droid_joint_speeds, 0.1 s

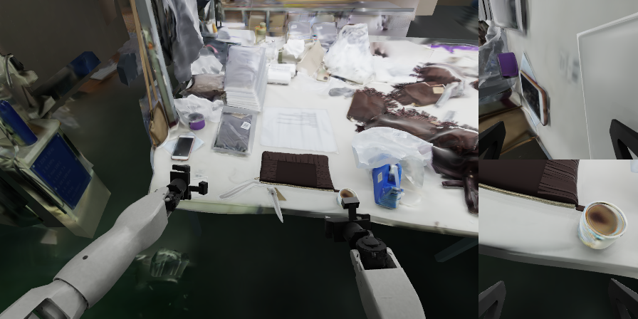R joints 14 -8 0 106 -1 -39 0, 536 -274 78, 80 -5 -60, 4 -99 12, 89. L joints 23 37 -44 -73 -40 14 12, 726 274 54, 85 -11 -52, -52 6 -85, 89. Torso joints -205. Base. Camera 158 62 804, 66 1 -75, 0 -100 0

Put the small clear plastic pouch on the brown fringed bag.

[0.00, 0.00, 0.00, 0.00, 0.00, 0.00, 0.00, 0.01, -0.20, 0.20, 0.02, -0.33, 0.04, 0.10, 0.05, 0.01, 0.000, 0.000, 0.000, 0.00]
